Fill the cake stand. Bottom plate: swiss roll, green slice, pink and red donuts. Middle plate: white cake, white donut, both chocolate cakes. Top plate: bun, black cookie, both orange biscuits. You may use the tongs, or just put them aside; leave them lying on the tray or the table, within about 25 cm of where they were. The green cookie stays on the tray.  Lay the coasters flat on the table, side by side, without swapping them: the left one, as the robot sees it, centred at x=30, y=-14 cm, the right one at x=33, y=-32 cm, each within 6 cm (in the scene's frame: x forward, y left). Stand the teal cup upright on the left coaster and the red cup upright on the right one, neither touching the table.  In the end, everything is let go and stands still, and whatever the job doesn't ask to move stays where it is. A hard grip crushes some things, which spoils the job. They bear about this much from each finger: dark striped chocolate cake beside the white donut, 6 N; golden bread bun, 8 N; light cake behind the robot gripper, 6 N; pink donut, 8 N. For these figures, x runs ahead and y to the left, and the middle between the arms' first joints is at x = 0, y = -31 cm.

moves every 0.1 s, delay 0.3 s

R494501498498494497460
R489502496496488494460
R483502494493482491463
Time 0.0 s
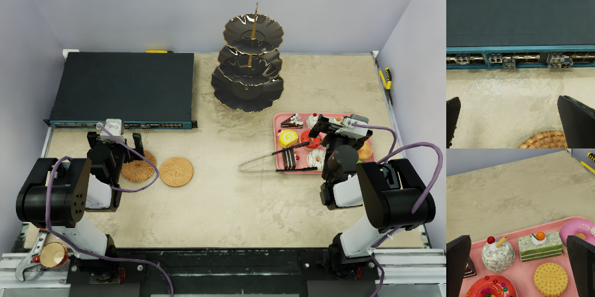C562 R586706388525496597597509476088 L428725381498524597600503501088

R478498494493477489490
R474497494493474488494
R472503493491473487500
R471509492489472486500
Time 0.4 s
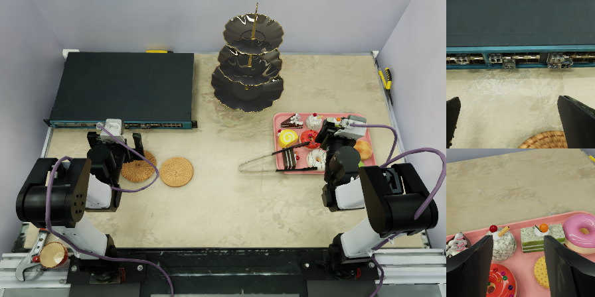C562 R584708387516500599599504484043 L428725381498524597600503501088

R470509491489472486500
R470507492490471486500
R470502493491471486500
R471498495492471486500
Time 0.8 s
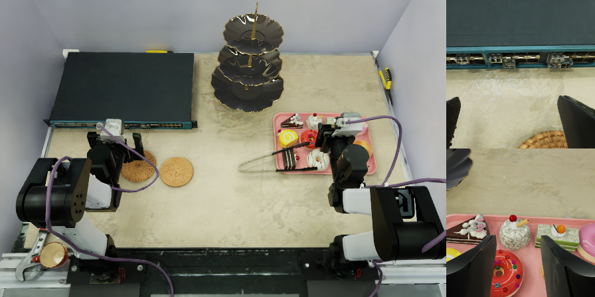C562 R578708385494508600600493506040 L428725381498524597600503501088

R472496495493471487500
R472497493493471487500
R473500492492471487500
R472499490492471487500
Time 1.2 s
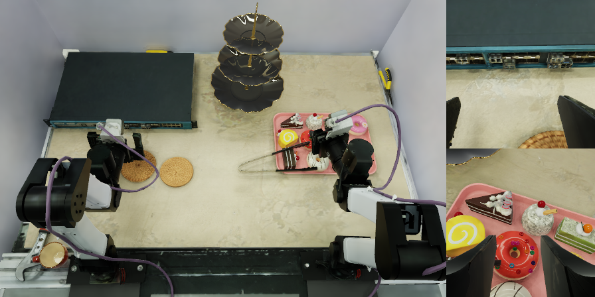C562 R572710382472520594594484531040 L428725381498524597600503501088

R473498490493471487500
R474497489493472488500
R474498488493471488500
R474500487492471488500
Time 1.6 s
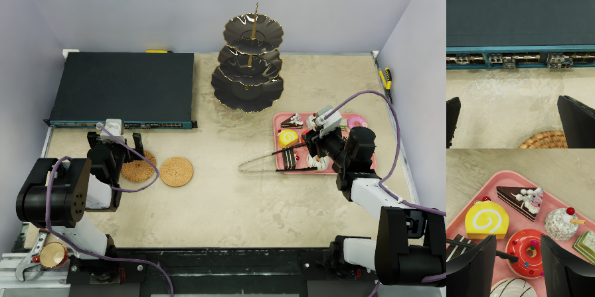C562 R565711381453533582581478555040 L428725381498524597600503501088

R472504485490471488500
R472506483489471489500
R473506482489471489500
R474505482489471489500
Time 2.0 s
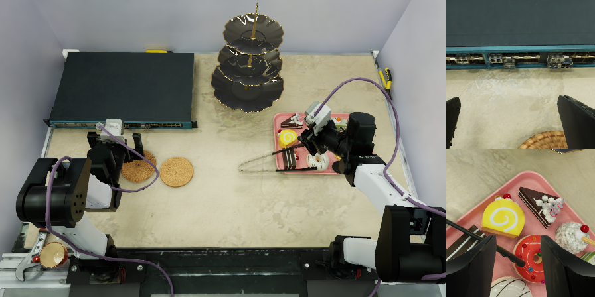C562 R560710379441545567563473573040 L428725381498524597600503501088

R474504481489471490500
R474503480489471490500
R475502479489471490500
R475502479489471491500
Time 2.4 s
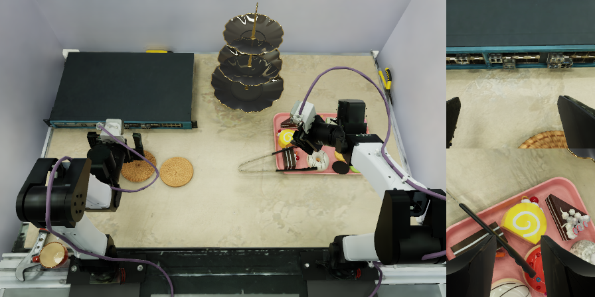C562 R554712377434559547540475588040 L428725381498524597600503501088

R476502478489471491500
R478502478488472490500
R480502478488474490500
R487500481491481492500
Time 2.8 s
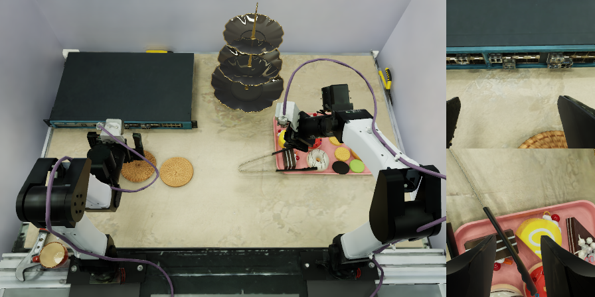C562 R547713375432570524513480597040 L428725381498524597600503501088

R491501481492483492500
R493500482492485493500
R491499486493485493500
R492499487493487494500
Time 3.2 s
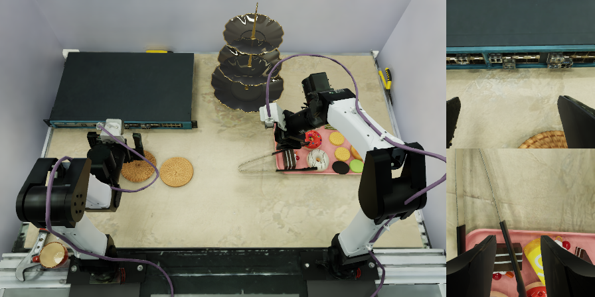C562 R541714372436576502490488599040 L428725381498524597600503501088

R493499486493488494500
R493498487493488494500
R492498488493487494500
R494498488494490496500
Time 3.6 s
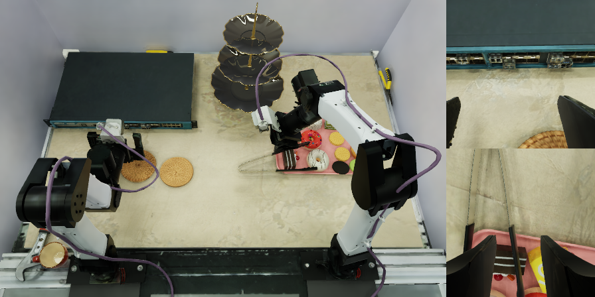C562 R538715370441580491477494597040 L428725381498524597600503501088

R498498488494493497500
R500497489495496499500
R500496492496497499500
R499496494497498500500
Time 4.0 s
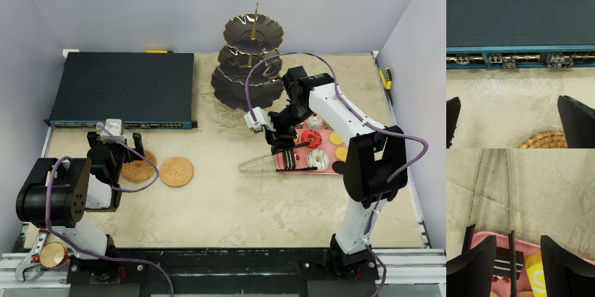C562 R536715370446583484467497595040 L428725381498524597600503501088

R499496494497498500500
R498497495
R498498496
R498499497
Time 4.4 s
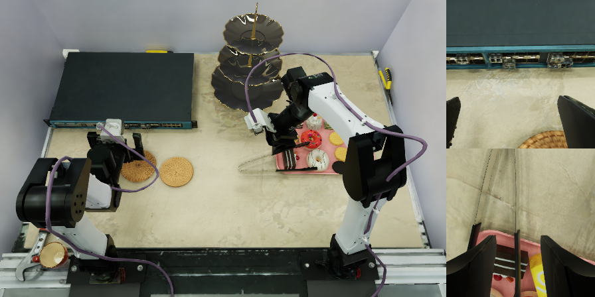C562 R537715369447583481466499594040 L428725381498524597600503501088

R498500498
hold
hold
hold
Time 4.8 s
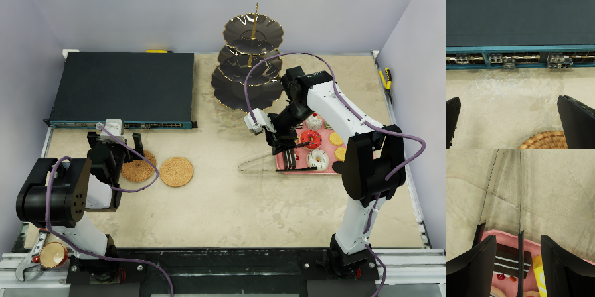C562 R537715368448583479465502594040 L428725381498524597600503501088

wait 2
R495509500
R492518499
R492529498
R494537497
R497537500
R498532503
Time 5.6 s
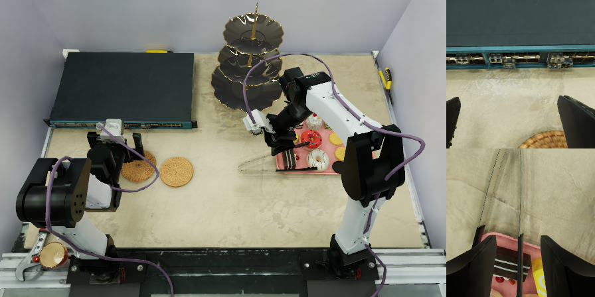C562 R535716367448583479463501593040 L428725381498524597600503501088

R498526504
R498522503
R498516501
R499511501
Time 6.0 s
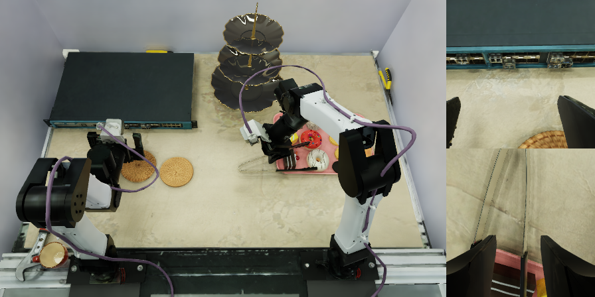C562 R535726366449583477463503593040 L428725381498524597600503501088

R499507500500502501492
R500506498499502501492
R500506497499502500484
R500506496498502500484
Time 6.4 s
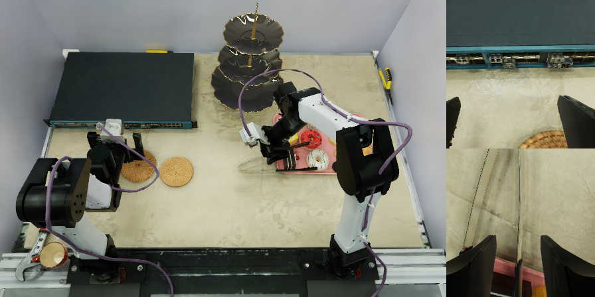C562 R534729367448583479463501593040 L428725381498524597600503501088

R500504497499502500484
R500502499499501500486
R499501500500500500488
R499500500500500500491
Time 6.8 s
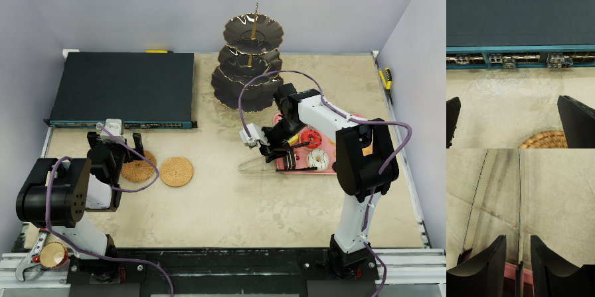C562 R534730367448583479464501593020 L428725381498524597600503501088

R500500500500500500495
hold
hold
hold
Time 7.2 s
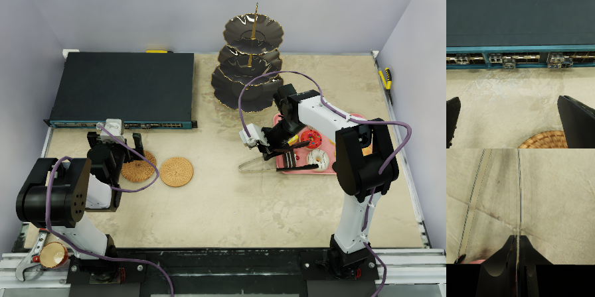C562 R534731367448583479464501593002 L428725381498524597600503501088

R500493500
R500486500
R500475500
R500463501
R499454502
R500449501
R501458498
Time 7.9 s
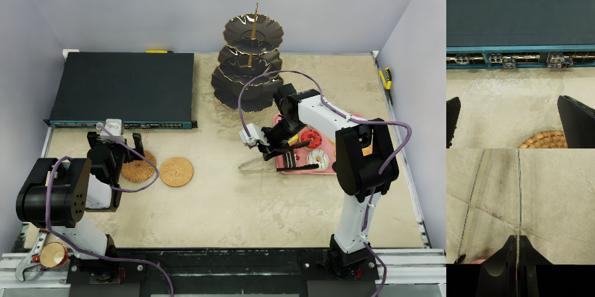C562 R534729367448583478464502593002 L428725381498524597600503501088

R502467497
R502477495
R501481497
R501482500
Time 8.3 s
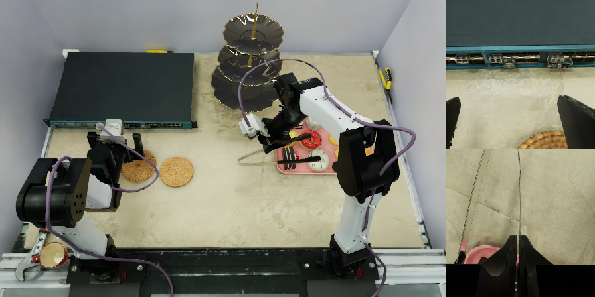C562 R534721368448583478464503593002 L428725381498524597600503501088

R500482501503500501499
R500483502503500502499
R500487502503500501499
R500494501
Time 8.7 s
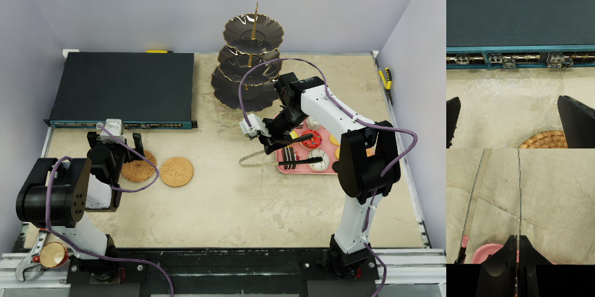C562 R534720367449583477464504593002 L428725381498524597600503501088

hold
R500503501
R500503501
R500503501
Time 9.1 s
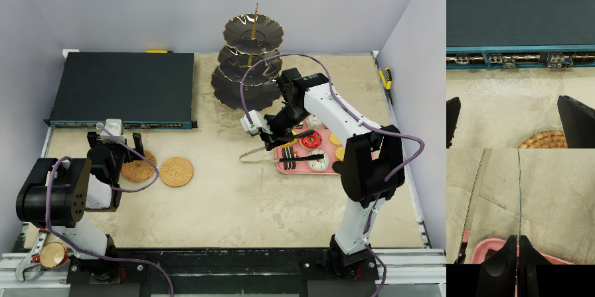C562 R534715367448583479464501593002 L428725381498524597600503501088

R500503501
R500503501
R500503501
R500503501
R500503501
R501502500
R492504489499501500499
R484506478499503500499
R476508468499504500499
R472505464501505500499
R471500469503507501499
R472501473504508502499
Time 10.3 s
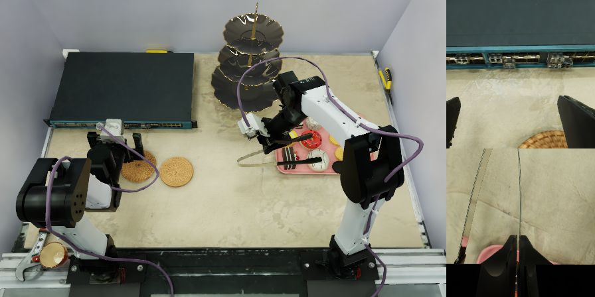C562 R532717363448583477465504593002 L428725381498524597600503501088

R473504474504509501499
R473506474504510501499
R473506475504510500499
R473505477505510500499
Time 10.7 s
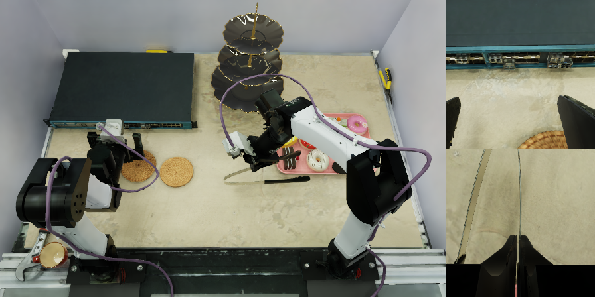C562 R523718350448582477466505594002 L428725381498524597600503501088

R473505478505510500499
R473506479505511501498
R481504489505510501499
R484509495505510501499
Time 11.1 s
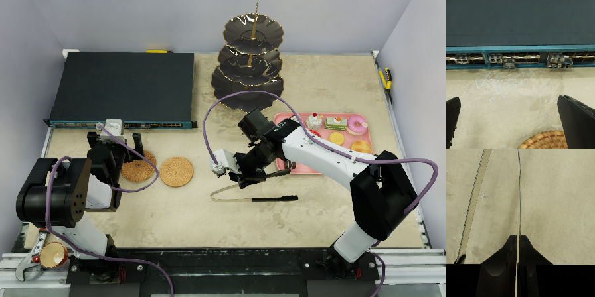C562 R514721338448582479470506595002 L428725381498524597600503501088

R486512499505509502499
R487516498506507502499
R490517499505505502499
R492516505506505502499
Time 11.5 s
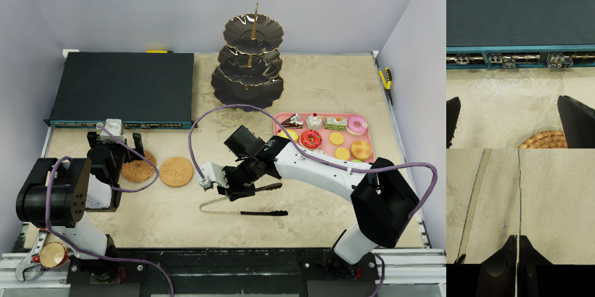C562 R508723331447583481475506597002 L428725381498524597600503501088

R494515509506505502499
R496516509505504501499
R497515507504503501499
R498516507504502500499
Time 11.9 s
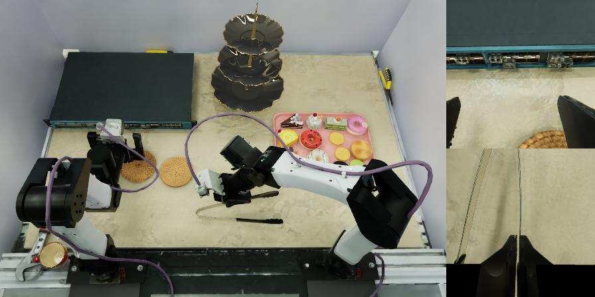C562 R506727328446583484478505597002 L428725381498524597600503501088

R499516506504502500499
R499517506504502500499
R499516506504502500499
R499513506504501500499
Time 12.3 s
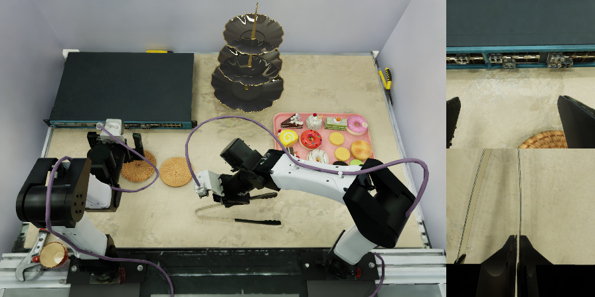C562 R505729329445582485479504598002 L428725381498524597600503501088

R499509506504501500499
R499508506504501500527
R500507505504501500527
R500508505503501499523
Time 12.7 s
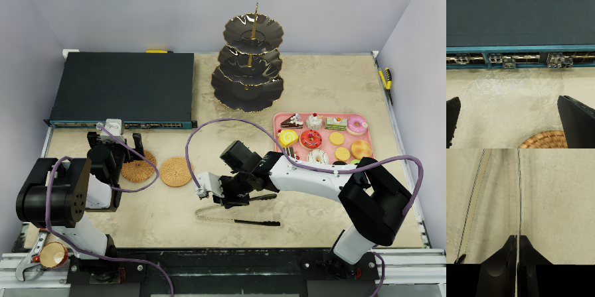C562 R505732329445582485479504598002 L428725381498524597600503501088

R500507504503501499500
R500505503
R501503502
hold
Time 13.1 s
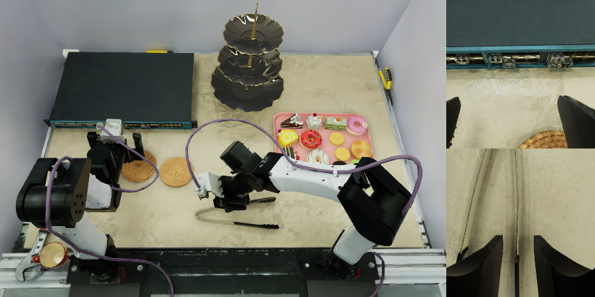C562 R505733329445582487480502598028 L428725381498524597600503501088

hold
hold
hold
hold
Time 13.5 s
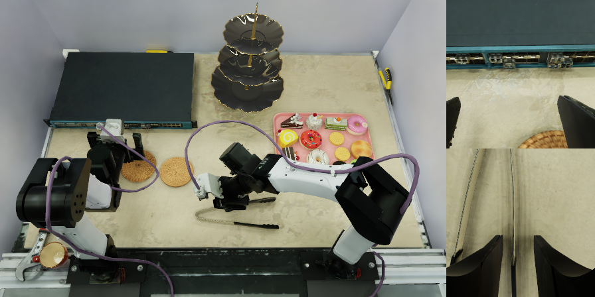C562 R505734330445583489480500598028 L428725381498524597600503501088

R500490500
R500480500
R504467500
R506455501
R514451507502507503500
R523455510504514503500
R532468513504521502500
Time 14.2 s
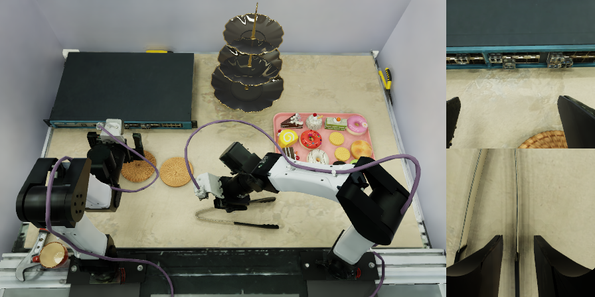C562 R506732329447584488480502598028 L428725381498524597600503501088

R536480514504526500500
R539490513502528499500
R538493515503530499500
R536490518504531501500
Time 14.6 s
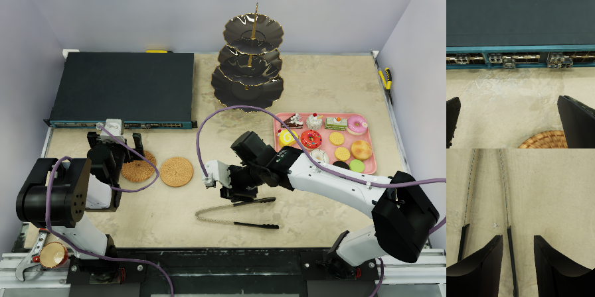C562 R511719333442581499492495600028 L428725381498524597600503501088

R534488520506531502500
R532486522507531503500
R532487523507531503500
R533487523507531503500
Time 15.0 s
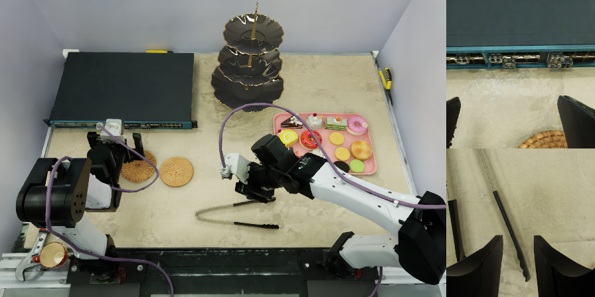C562 R522718336445582516518493598028 L428725381498524597600503501088

R533487524508531503500
R534487523508531503500
R534488523508531503500
R535488523508532503500
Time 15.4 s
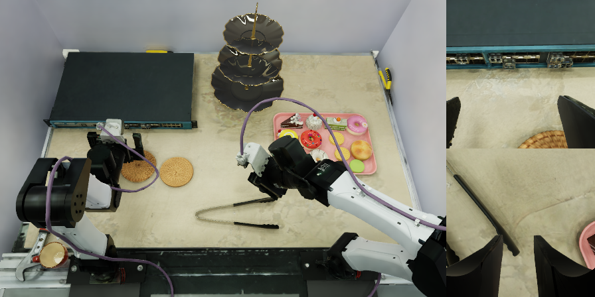C562 R532715341451580535545488589028 L428725381498524597600503501088

R535489523508532503500
R535489523509532503500
R536489523509532503500
R536489523510532503500
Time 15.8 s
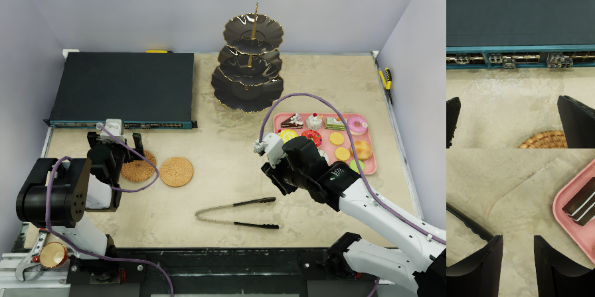C562 R542713345463577552567485572028 L428725381498524597600503501088

R537488523510532503500
R537489522510532503540
R538489522510532503540
R538489522511532503540
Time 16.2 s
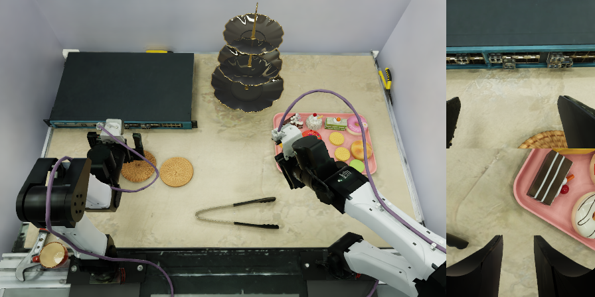C562 R550713350476574563583482553028 L428725381498524597600503501088

R538489521511532503515
R538490521511532503510
R538491521510532502500
R539494521510532502500
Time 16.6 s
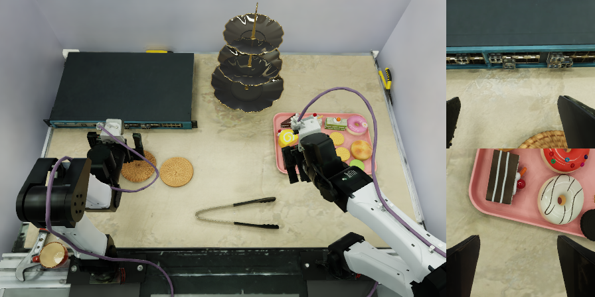C562 R561712355497570572595481523075 L428725381498524597600503501088

R539494520510532501500
R539492520511532501500
R539492520511533501500
R540491521511533501500
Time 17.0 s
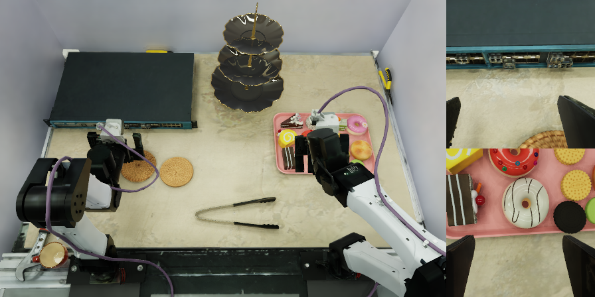C562 R571711360516566574598482494080 L428725381498524597600503501088

R540488522512533501500
R539484523514533501500
R538481525516533501500
R538481524515532501500
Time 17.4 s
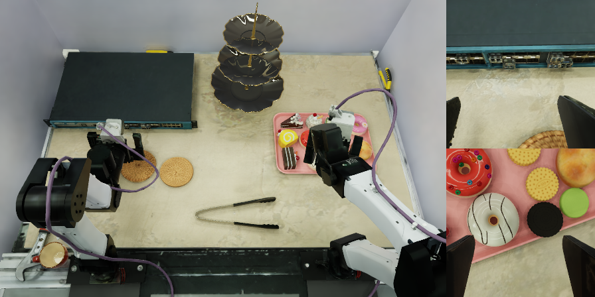C562 R581714363534564569594482470080 L428725381498524597600503501088

R539482523515533500500
R539483522514533500500
R538484521514532499500
R529485515511524499500
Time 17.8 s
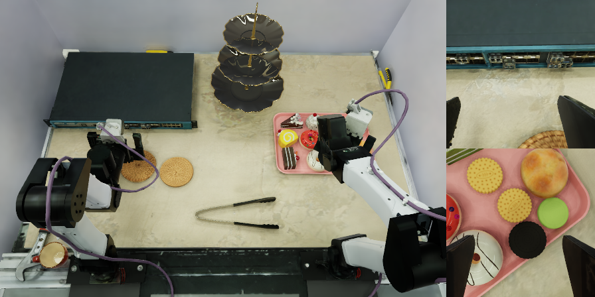C562 R592715368554560558579486441080 L428725381498524597600503501088

R528487511509522498500
R526488507508520498500
R527490507506521497500
R523491504505518497500
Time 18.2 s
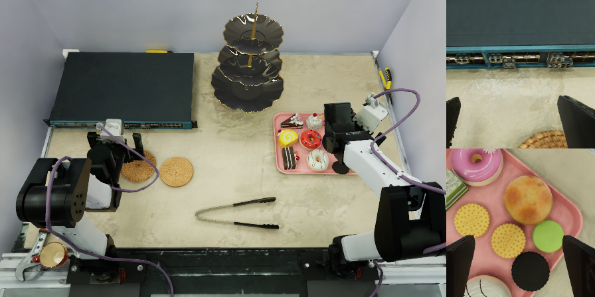C562 R600714374567557548562493422080 L428725381498524597600503501088

R518494502503513496500
R514495499502510496500
R513497499502508496500
R513498499502508496500
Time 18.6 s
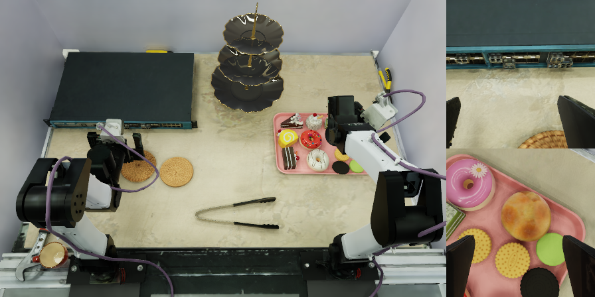C562 R605715377573556540550498413080 L428725381498524597600503501088

R513498500502507496500
R512499500502507496500
R511497501502506496500
R510495500502505496500
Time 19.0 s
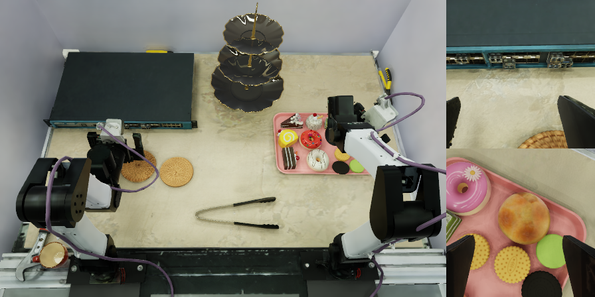C562 R606717377574556538546498411080 L428725381498524597600503501088

R510493500502505495500
R510492500502505495500
R510492499502505495500
R510492499502504496500
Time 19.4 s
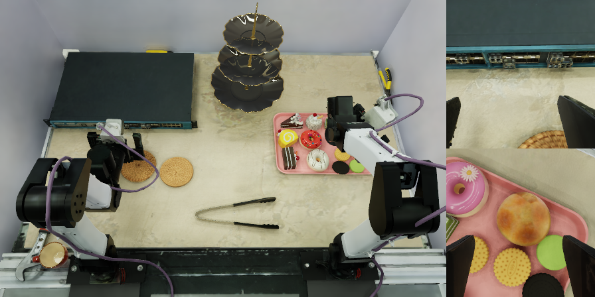C562 R606718377574556536545499411080 L428725381498524597600503501088

R508493499502504496500
R506494500501503497500
R503495501
R501497501
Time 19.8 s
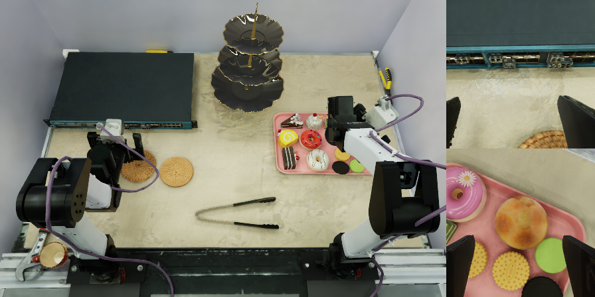C562 R608718377576554535543498410080 L428725381498524597600503501088

R500498502
R499498502
hold
hold
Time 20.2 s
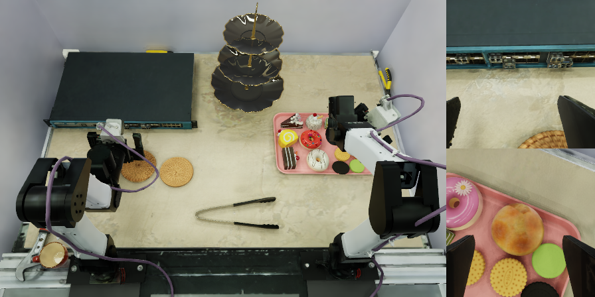C562 R609717376579552534541498409080 L428725381498524597600503501088

R499502499
R499502498
R499502498
R499502498
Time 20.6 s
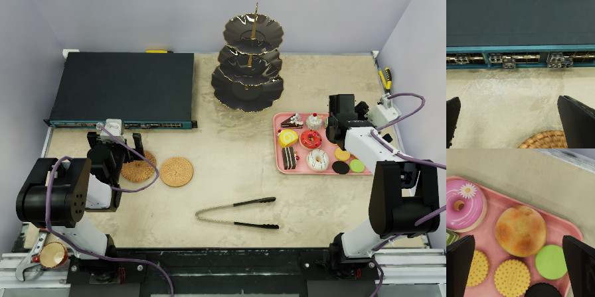C562 R609716377579552534541499409080 L428725381498524597600503501088

R499501499
hold
hold
hold
hold
